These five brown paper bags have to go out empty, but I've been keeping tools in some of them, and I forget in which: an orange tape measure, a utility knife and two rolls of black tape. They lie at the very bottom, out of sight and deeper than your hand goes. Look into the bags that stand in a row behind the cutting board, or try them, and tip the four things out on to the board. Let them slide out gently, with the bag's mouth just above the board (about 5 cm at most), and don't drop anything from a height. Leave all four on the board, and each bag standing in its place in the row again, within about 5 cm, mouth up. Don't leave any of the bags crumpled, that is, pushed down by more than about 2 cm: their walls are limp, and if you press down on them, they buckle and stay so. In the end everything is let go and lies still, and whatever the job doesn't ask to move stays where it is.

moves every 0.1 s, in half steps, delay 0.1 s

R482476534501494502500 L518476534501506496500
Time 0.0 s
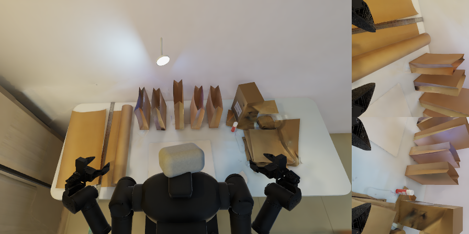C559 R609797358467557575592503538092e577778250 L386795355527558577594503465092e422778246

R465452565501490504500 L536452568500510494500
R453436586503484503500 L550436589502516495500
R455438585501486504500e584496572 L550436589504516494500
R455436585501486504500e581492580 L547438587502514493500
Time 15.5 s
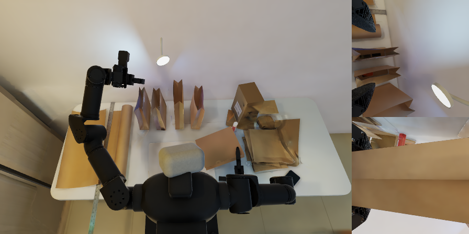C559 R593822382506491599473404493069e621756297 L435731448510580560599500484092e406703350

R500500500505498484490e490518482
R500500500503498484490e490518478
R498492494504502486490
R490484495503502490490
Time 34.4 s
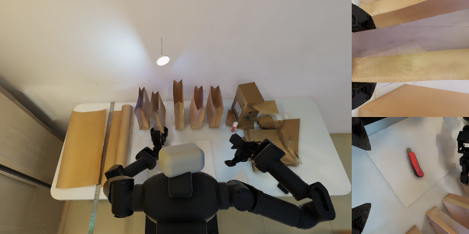C559 R568799360460588524551500586093e630730274 L462843432499534594600501500068e412779315

L502438402500506500490
L504440401500506500490
L501438404502506499490
L501440404501506497490
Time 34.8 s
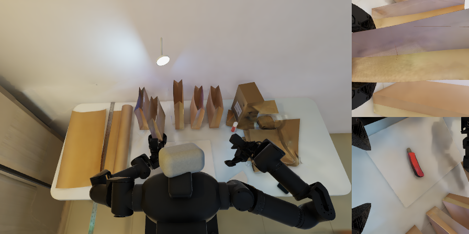C559 R568799360460588524551500586093e630730274 L461831412502534594600501497068e397773306

L500442403
L500440403500506500490
L503440404499506498490
L501464442
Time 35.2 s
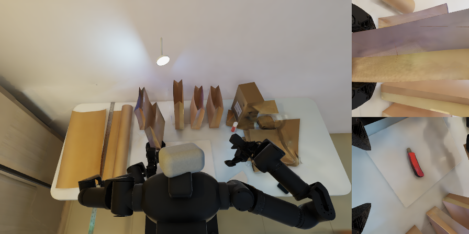C559 R568799360460588524551500586093e630730274 L460819393505534594600501494068e387766298

L504488480
L500494500
L501494502
L501494502
L501494502
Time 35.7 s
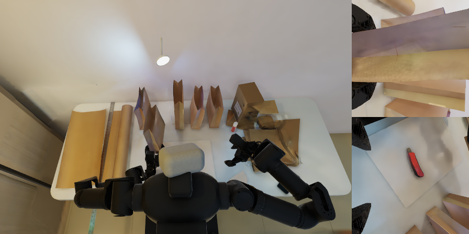C559 R568799360460588524551500586093e630730274 L461817388506535594600500493068e384763296

L499496503
hold
hold
hold
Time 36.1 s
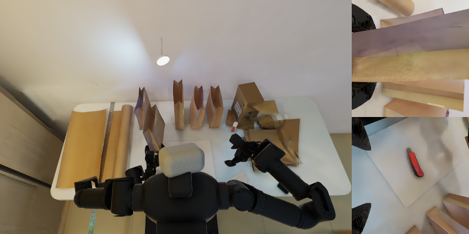C559 R568799360460588524551500586093e630730274 L461816388506534594600500494068e383763296

hold
L490502495501504516490
L478504491503506533490
L485500493503504522490
L485498493503504520490
L478502491503506533490
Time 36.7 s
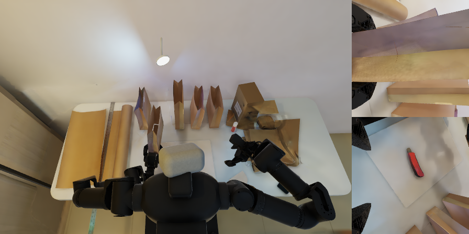C559 R568799360460588524551500586093e630730274 L457817387504533594598516491068e382761296

L485502493502504523490
L487500494503504520490
L478502491505506532490
L483502493503504522490
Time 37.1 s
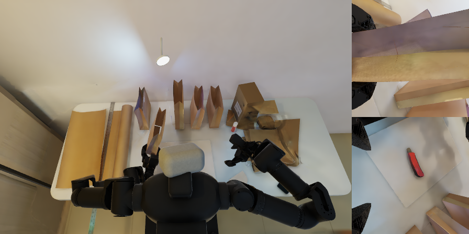C559 R568799360460588524551500586093e630730274 L453817385500532595593536488068e381759297

L485502493503504522490
L478500491505504532490
L485502493502504523490
L487500492503504522490
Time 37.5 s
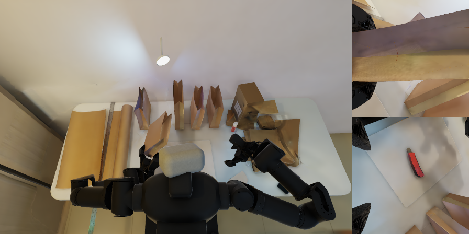C559 R568799360460588524551500586093e630730274 L449818383497529596584553486068e380758297

L480500490507506532490
L485504493503504520490
L483502493503504522490
L478500491507504532490
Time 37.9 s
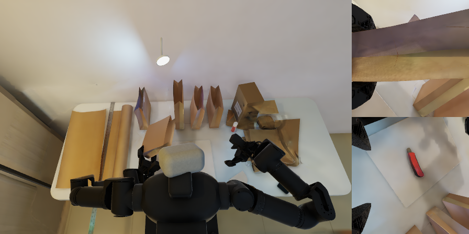C559 R568799360460588524551500586093e630730274 L446818382496525597573567485068e380757297

L484502491505502521490e502506487
L487504492505504521490e502506487
L477506489507506532490
L482506491503504522490
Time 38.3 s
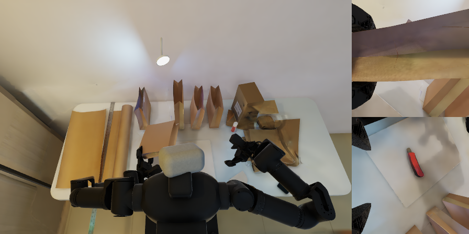C559 R568799360460588524551500586093e630730274 L442818381495519598558580487068e380758296

L482506489503502522490
L476502491509504533490
L485504493505504521490
L484506491505504521490
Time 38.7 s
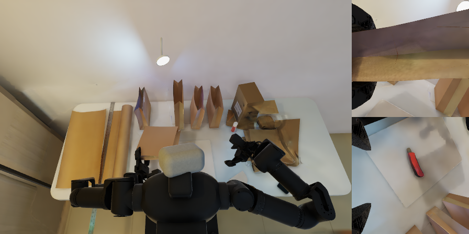C559 R568799360460588524551500586093e630730274 L439819379495515599542590489068e380758295

L476502491509506533490e503506484
L482506491504502524490e502508482
L481508488505502521490
L478502491510506530490
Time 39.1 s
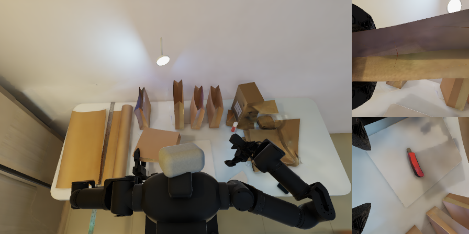C559 R568799360460588524551500586093e630730274 L435819377496509600525596493068e380759293

L482508489503502522490
L484506491505502521490
L480500490510506530490
L482506491508504523490e503506484
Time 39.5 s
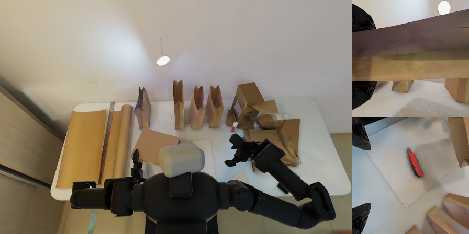C559 R568799360460588524551500586093e630730274 L431819376498502600507600498068e381760293

L482504491508504523490e504508482
L475506488510504530490
L480508490505502521490
L483508489506504523490
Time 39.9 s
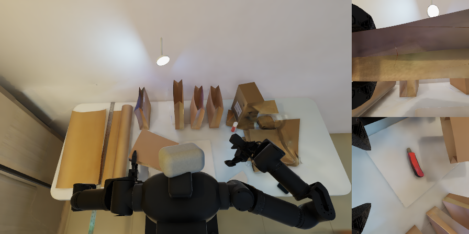C559 R568799360460588524551500586093e630730274 L427820374501496600489599504068e381761291

L481502488513506531490
L484506491508504523490
L495504498507502521490
L501498502511500526490e519526487
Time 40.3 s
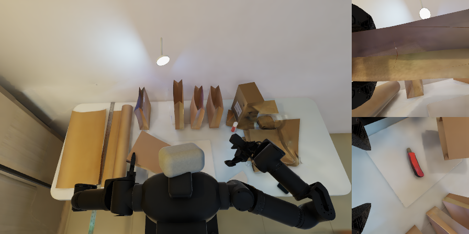C559 R568799360460588524551500586093e630730274 L424820372505490599473596511068e382762290

L500500500510500524490e519526483
L496506495507498521490
L497504497506498517490
L502502499505500515490
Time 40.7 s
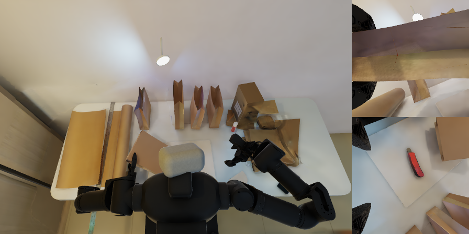C559 R568799360460588524551500586093e630730274 L424820373507485599458589517068e385766289

L508492497505500513490
L511484496504500511490
L517478494505502509490e504506488
L517478494505500509490e504506488
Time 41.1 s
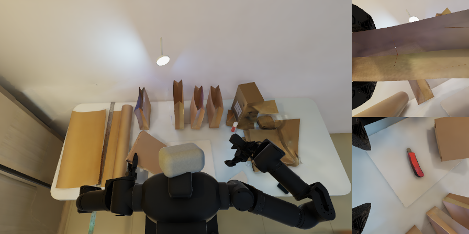C559 R568799360460588524551500586093e630730274 L426818372509482598450584520068e386767289

L511486490503498509490
L514484493503500509490
L515484495503502509490
L515484495503502508490
